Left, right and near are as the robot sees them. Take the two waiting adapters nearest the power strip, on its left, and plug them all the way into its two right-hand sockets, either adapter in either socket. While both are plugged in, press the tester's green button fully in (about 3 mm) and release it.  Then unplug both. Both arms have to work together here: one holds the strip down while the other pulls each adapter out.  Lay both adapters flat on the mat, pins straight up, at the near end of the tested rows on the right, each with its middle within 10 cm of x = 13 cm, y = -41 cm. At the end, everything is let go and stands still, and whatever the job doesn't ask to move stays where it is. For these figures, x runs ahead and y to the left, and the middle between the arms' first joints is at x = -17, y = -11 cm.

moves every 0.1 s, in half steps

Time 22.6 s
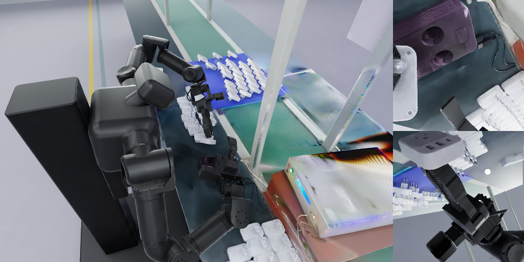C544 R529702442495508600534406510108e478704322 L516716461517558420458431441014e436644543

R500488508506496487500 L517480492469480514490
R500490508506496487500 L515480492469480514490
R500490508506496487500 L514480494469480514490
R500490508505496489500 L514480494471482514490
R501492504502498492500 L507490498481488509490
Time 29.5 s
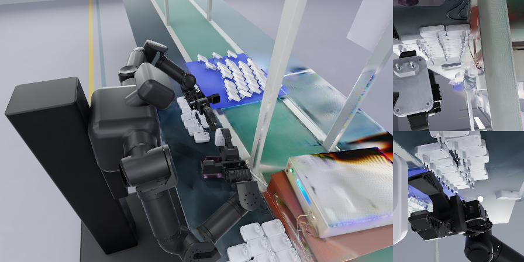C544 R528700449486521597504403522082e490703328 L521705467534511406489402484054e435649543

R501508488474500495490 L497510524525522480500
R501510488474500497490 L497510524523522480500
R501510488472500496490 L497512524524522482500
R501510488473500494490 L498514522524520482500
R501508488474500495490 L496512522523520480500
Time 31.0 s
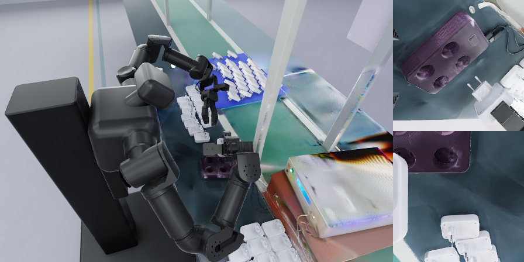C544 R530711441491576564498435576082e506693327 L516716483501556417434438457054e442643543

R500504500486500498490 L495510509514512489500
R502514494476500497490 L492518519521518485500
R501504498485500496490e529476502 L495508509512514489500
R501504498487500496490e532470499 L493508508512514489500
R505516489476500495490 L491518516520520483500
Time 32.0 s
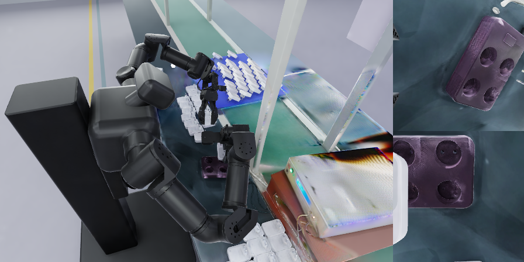C544 R531717437495593536496464593082e518684333 L514723490496578438413467464054e439641543

R504514493480500496490e532470520 L493516517519518485500
R502508501486500498490e532462511 L494510507514514489500
R504506495484500497490 L494508507512512489500
R506510493480500496490 L496512513514514487500
R502510501482500497490e527468522 L495512511514514487500
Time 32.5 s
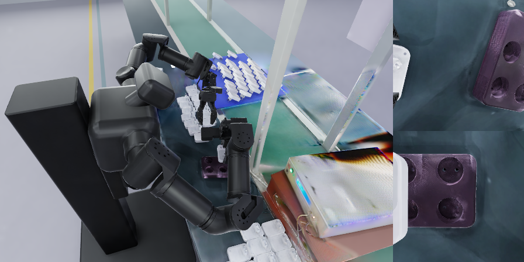C544 R531720436497598520496480598082e524678338 L512726494498586450406482473054e437641543

R501504502492500498490e526460505 L497506503509508492500
R506502495490500497490 L497506503506508493500
R506506493486502498490 L497508510511510491500
R500508500488500499490e522468519 L495508509511510491500
R500506500488500497490e523460513 L496506505509510492500
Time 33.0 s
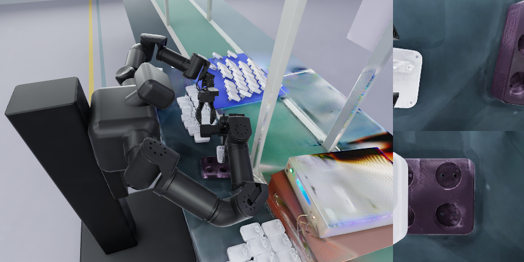C544 R531722436497599512496488599082e529672342 L511728497500590457403490479054e435642544

R508502494491500495490 L497506503506508493500
R505504497494500498490 L497506503504504495500
R501506498e513470504 L498506506503502497500
R500506500496500499490e516460503 L498504506503504497500
R508502494495500496490 L499504504
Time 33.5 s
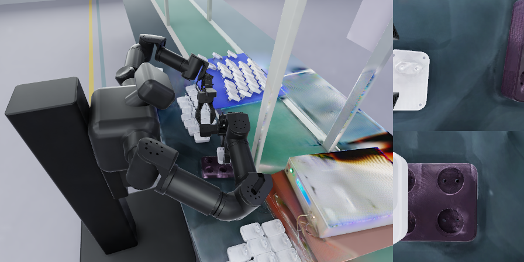C544 R531723436499600506496494600082e532665343 L511729498502592461402495483054e433642544

R505504497 L497504503502502499500
R500504500498500501490 L497506503502502499500
R500504500e513462506 L497504503502502499500
R500502500498500499490e515452504 L497504503502504499500
R510500495495500496490 L498504501
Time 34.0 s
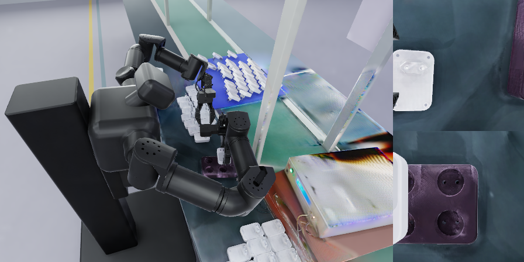C544 R532724435499600504496496600082e534659344 L511730499503593463401497485054e432642544

R505502497 L498504501501502498500
R502504501 L497504503502502499500
R500502500498500499490e509470505 L497504503
R500502500e510464507 L497504503502502499500
R505500497497500497490 L499504504
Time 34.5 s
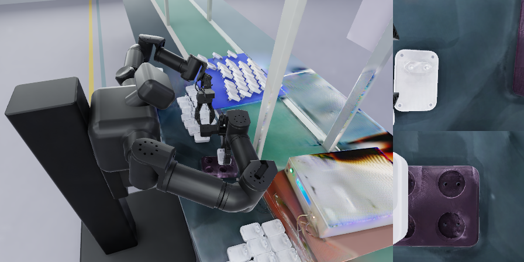C544 R532725435499600502496498600082e536654346 L510731501503594465401498486054e432643544

R502502499 L498502501501502498500
R500504500 L498502501501504496500
R502502501498500499490e506478508 L498504501
Re506476508
R504498499
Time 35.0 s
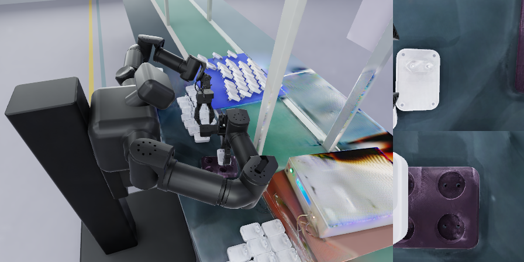C544 R532726435500600500496500600082e537651347 L510731501504594465401500488054e431643544

hold
hold
hold
hold
R500506500 L500504494502500501478
R500512500 L502506486502500501478
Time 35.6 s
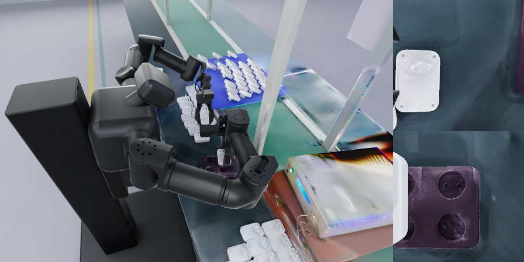C544 R532726435500600500496499600082e537651347 L510732500505594466401500487044e431643544

R500510500 L500504487500502500483
R498510499 L498504485498502501494
R498514501e503488505 L499508483
R498512501e504484507 L500506487
R501508498 L498506487
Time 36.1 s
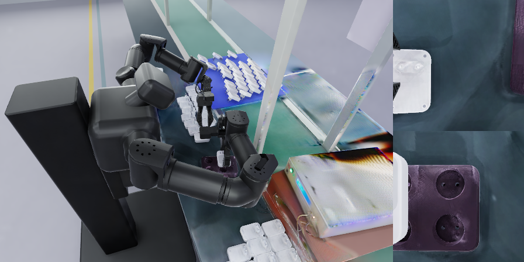C544 R532729435500600500496500600082e537650347 L511733497504594465401500488033e433642544

R502510501 L499508483
R500510500 L498506487
R498512499 L498508487
R498516501 L500512485500502500500
R498514501 L498508487
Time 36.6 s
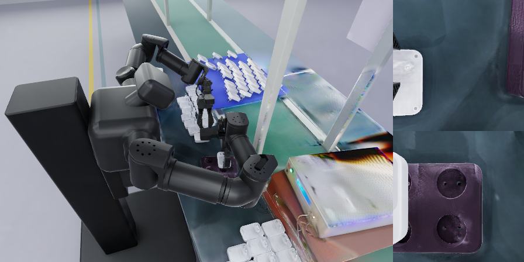C544 R532732435500600500496500600082e537651348 L511735494504594466401500489033e435642543

R496514499 L496510491
R498516499 L499514489
R498514499 L496512491
R498514501 L498512493
R498514501 L499516496
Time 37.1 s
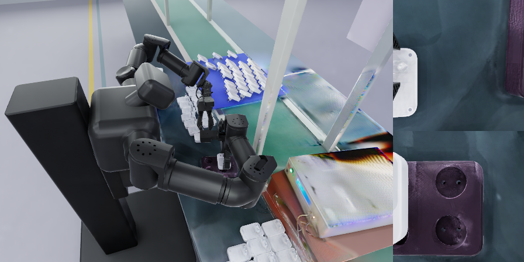C544 R532735435500600500496500600082e537652348 L511737493504594466401501490033e437642543

R496512499 L497514497
R498512499 L497512497
R498514501 L499512496
R496514501 L499514498
R496514499 L499514498
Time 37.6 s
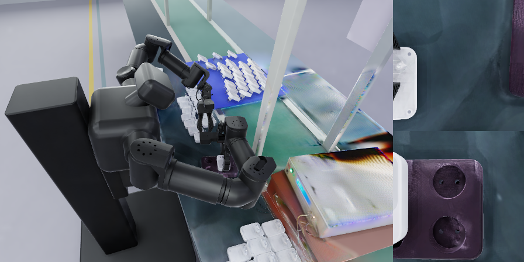C544 R532738435500600500496500600082e536653348 L511741492504594466401501489033e439643543

R498512499 L498512499
R498512499 L499510498
R498510501 L499510498
R500508500 L497506497
R498508499 L496502499
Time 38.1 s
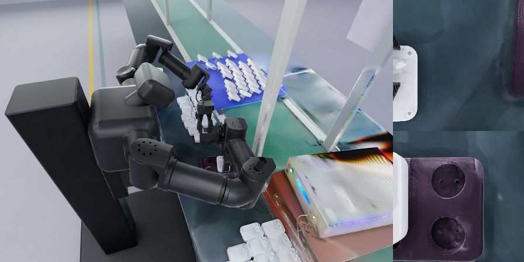C544 R532739435500600501496499600082e536654349 L511743492504594466401500489033e439643543

R498510499
R498510499
R500512500
R500508500
R500508500
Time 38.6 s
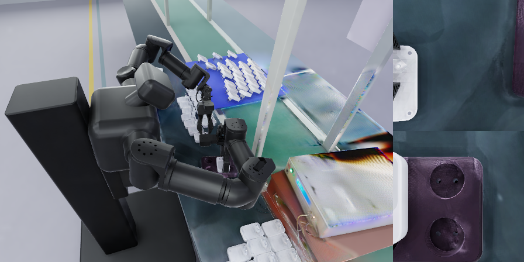C544 R532741435500600500496500600082e536654349 L511743492504594466401500489033e439643543

R500508500
R500510500
R500512500
R500500500 L500500500
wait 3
R500502500500500500527 L500500500500500500467
R500502500500500500527 L500500500500500500467
R500502500500500500522 L500500500500500500478
R500502500500500500510 L500500500500500500487
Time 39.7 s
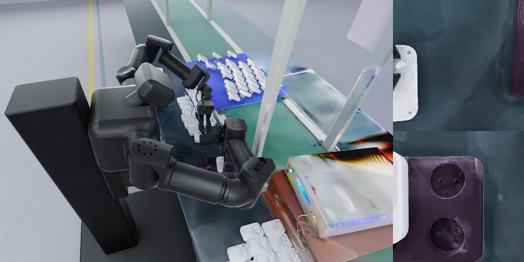C544 R532741435500600500496500600106e536655349 L511743492504594465401500489014e439643543

L500500500500500500487
L500500500500500500487
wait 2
R500482500 L500482500
R500464500 L500464500
R501464502508500500500 L507458496495494503490
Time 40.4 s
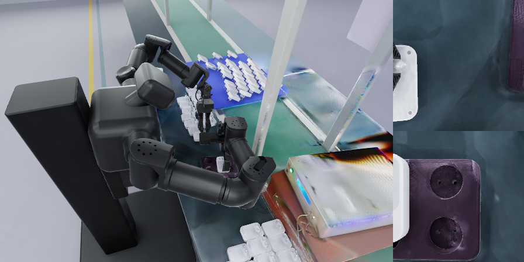C544 R532737436499600501496499600108e536653348 L510739492502593464401498489014e438643543

R503476503515500500500 L511464491490490505490
R502484499516500503500 L512470495490488507490
R499482502522498502500 L510472493484484512490
R499482502526500503500 L511474491479478515490
R498482499528500504500 L511480491478476519490
